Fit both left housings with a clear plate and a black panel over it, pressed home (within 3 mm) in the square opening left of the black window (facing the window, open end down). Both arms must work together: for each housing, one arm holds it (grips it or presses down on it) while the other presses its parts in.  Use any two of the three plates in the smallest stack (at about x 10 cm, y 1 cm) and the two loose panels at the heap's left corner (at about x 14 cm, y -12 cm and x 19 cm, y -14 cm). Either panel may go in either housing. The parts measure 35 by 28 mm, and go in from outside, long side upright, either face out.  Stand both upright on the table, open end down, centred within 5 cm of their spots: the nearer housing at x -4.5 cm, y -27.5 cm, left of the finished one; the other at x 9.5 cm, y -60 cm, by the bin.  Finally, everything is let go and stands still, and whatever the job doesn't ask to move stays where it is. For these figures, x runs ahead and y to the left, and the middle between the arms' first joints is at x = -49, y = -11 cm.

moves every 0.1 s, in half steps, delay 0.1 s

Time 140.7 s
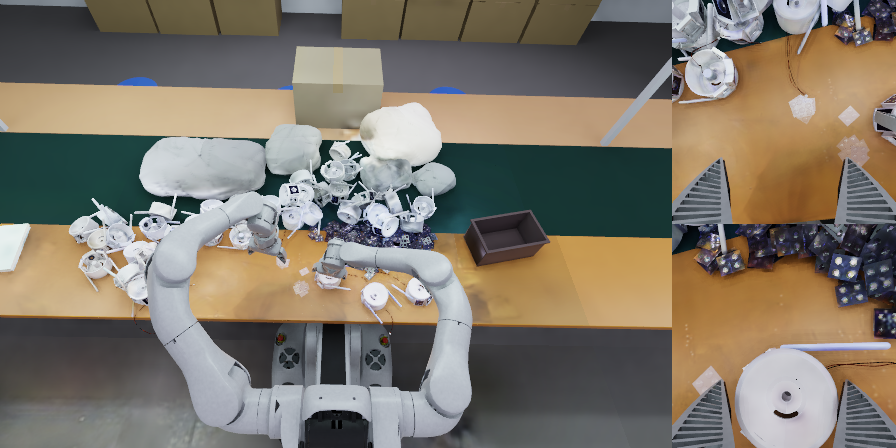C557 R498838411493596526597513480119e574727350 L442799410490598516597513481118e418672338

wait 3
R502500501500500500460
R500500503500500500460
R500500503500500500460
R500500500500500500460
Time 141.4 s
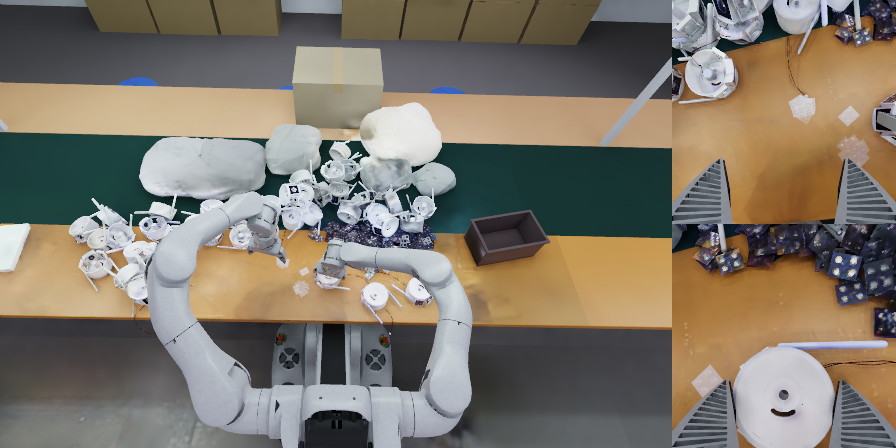C557 R498838412493596526597513480109e574726350 L442799410490598516597513481118e418672338

R498500499500500500460
R499478502
R499456504
R501422511
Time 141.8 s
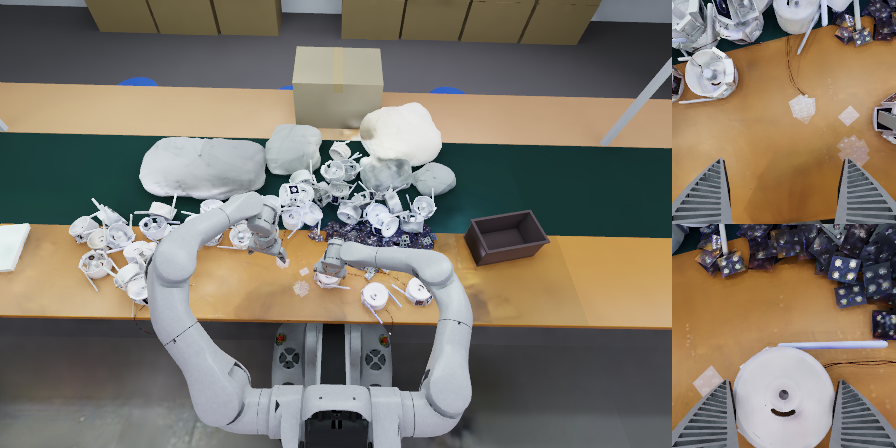C557 R499834412494596527597512480109e574724351 L442799410490598516597513481118e418672338

R499398517
R518402519502502501490
R535416518503502503490
R552444512503504503490
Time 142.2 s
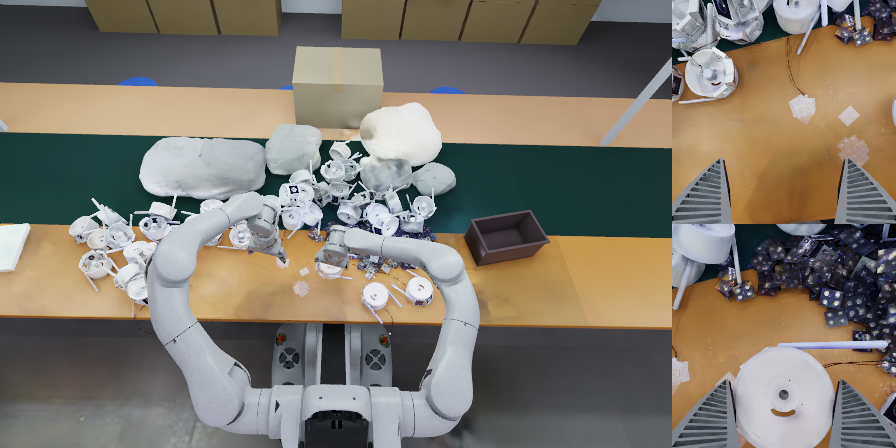C557 R502817415493596527597513480109e579716350 L442799410490598516597513481118e418672338

R564462510503506503490
R563476508503506503490
R568484509504506501490
R571486508506506502490
